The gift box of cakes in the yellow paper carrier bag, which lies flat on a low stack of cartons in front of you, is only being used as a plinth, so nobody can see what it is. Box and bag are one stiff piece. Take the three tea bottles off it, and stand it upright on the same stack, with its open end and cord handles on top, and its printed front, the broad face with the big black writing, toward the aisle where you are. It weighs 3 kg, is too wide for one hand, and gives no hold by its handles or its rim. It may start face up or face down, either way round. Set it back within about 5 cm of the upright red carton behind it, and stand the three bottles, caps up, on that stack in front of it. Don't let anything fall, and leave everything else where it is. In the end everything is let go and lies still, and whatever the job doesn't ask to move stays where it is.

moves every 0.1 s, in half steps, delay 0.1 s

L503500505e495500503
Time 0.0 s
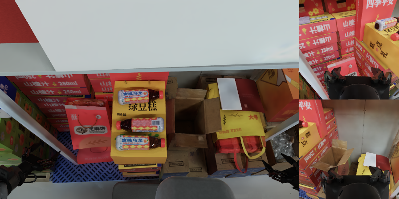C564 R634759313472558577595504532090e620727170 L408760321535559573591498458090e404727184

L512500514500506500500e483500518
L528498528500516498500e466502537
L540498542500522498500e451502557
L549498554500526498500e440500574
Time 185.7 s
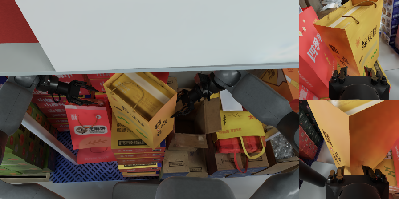C564 R530753360441578482481508598054e622668298 L454743370582558502490518402052e393674282

R484486528505496505500
R483484532507492507500
R482484528507494507500
R482484528505496507500
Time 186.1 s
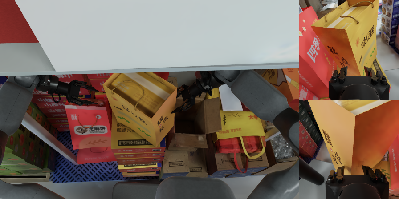C564 R530752365440578482477505597054e620669301 L454743370582558502490518402052e393674282

R481484530505494507500
R480486525505496505500
R478486525507494505500
R477486529510492503500
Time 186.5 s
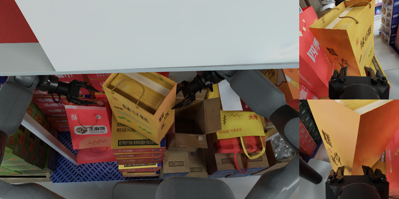C564 R531752368440578482474503596054e618670304 L454743370582558502490518402052e393674282

R476486523507494505500e476492513
R474484522507494505500e474490512
R474486526508494503500
R475488520508496503500
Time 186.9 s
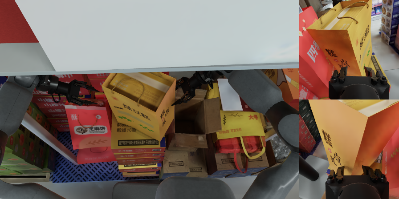C564 R530751374441579483469498595054e614670306 L454743370582558502490518402052e393674282

R475490520508494503500
R472488524510492503500
R471486520508494503500
R469486518508494503500
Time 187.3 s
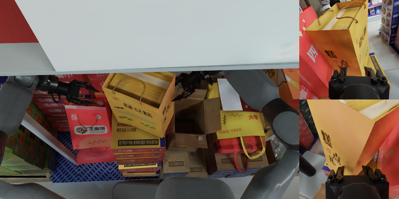C564 R530750378443581485466494594054e611670308 L454743370582558502490518402052e393674282

R468486524510492503500
R469488518507494505500
R465486517507494505500
R465486521510492503500e468490511
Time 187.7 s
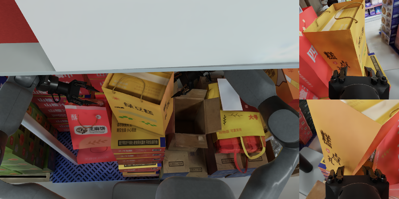C564 R530750382444582487463489592054e607670310 L454743370582558502490518402052e393674282

R463486515508492503500e470488510
R463488515508494503500
R463488519510492503500
R466490513508494503500
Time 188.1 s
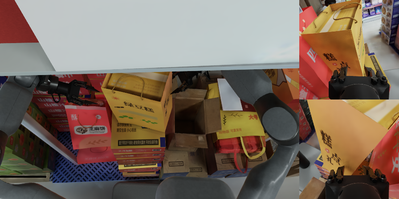C564 R528749386446583489459485590054e604669311 L454743370582558502490518402052e393674282

R463490515510494503500
R461488520512490504500
R461488514507492505500
R471492504503496505500
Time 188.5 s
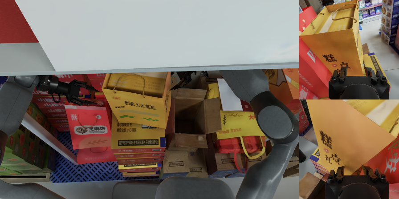C564 R527748391447585493455480587054e601669312 L454743370582558502490518402052e393674282

R482496501501496504500
R490498501501496504500
R498498502
R502496502501500506500
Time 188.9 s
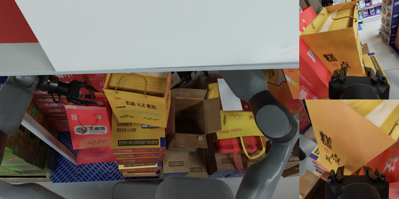C564 R529750391448585492454480586054e601670313 L454743370582558502490518402052e393674282

R505494505501500506500
R507492507501500506500e500498498
R503490507501500506500e498498500
R499488506
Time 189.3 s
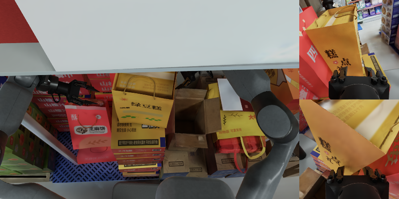C564 R532751392447584492454479586053e602670313 L454743370582558502490518402052e393674282

R505492507
R511494506
R516496504
R516500504
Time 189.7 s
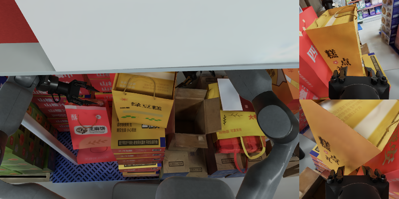C564 R534749393446584493454478586052e602670312 L454743370582558502490518402052e393674282

R516500504
R510500501
R508498499e494494499
R508498499e494494499
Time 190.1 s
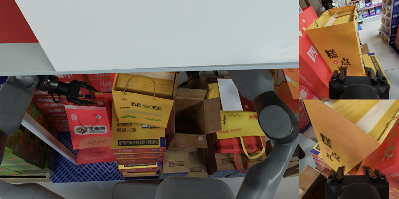C564 R536749393446584493455478586052e603671312 L454743370582558502490518402052e393674282

R512498500
R510496499
R510494499
R512494502
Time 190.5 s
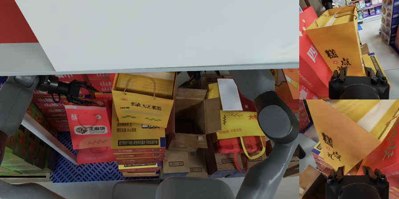C564 R537748393446584493454478586052e603670312 L454743370582558502490518402052e393674282

R512494502
R512496500
R510496499
R510494499e494494499
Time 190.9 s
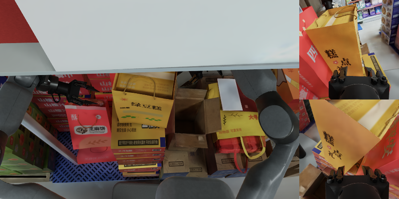C564 R539748393446584493454478586052e603670312 L454743370582558502490518402052e393674282

R510494499e494494499
R512496500
R506498501
hold
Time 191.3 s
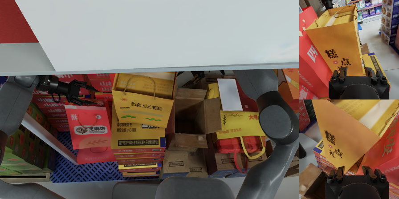C564 R541747394446584493454478586052e603669311 L454743370582558502490518402052e393674282

hold
hold
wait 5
R500500498500502502500e502502500
R496502497497506506500e513500494
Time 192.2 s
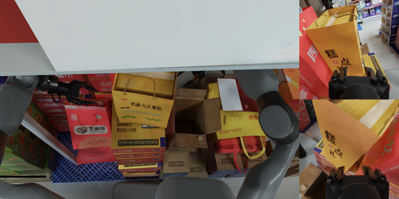C564 R541747394445583493455478586052e604669311 L454743370582558502490518402052e393674282

R492504497496514512500e526500488
R489508494495522518500e540498478
R492510489494528523500e553498470
R494512487492532527500e564500461
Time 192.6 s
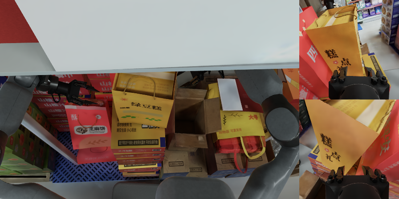C564 R539748393435576499470476592052e611669307 L454743370582558502490518402052e393674282

R499514482490538527500e572504454
R503518478488544527500e575506446
R506522471486546528500e578510439
R509528465484546526500e578516437
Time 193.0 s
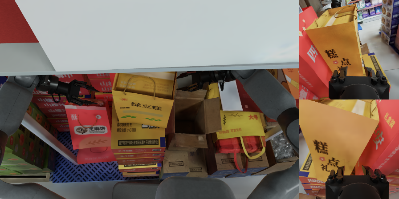C564 R538751391424563516504480598052e624670298 L454743370582558502490518402052e393674282

R513534455482546524500e577520433
R510536445481546521500e573524428
R510540433479544519500e570528425
R505540424480540515500e564532427
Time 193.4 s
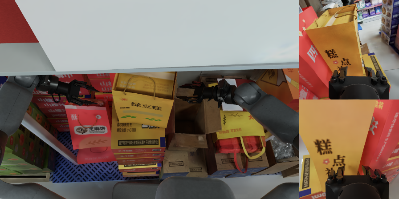C564 R541758384424556533535493593052e636674287 L454743370582558502490518402052e393674282

R500540417478534513500e557536430
R493534412480530509500e548536434
R491530414483526508500e541534439
R486524417485518506500e532532446
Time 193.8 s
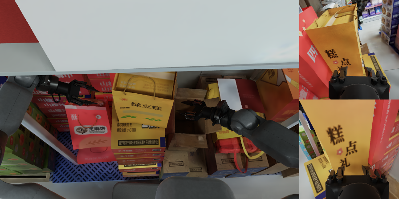C564 R541768367430557544559510580052e647681273 L454743370582558502490518402052e393674282

R488520429487514504500e525528457
R490510448491510503500e517522468
R493504467494504501500e511514479
R496500485e505506491
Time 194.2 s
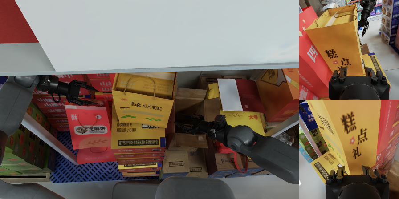C564 R540771357433559545564517575052e651685267 L454743370582558502490518402052e393674282

R498496498
R498496500
R498496500
hold
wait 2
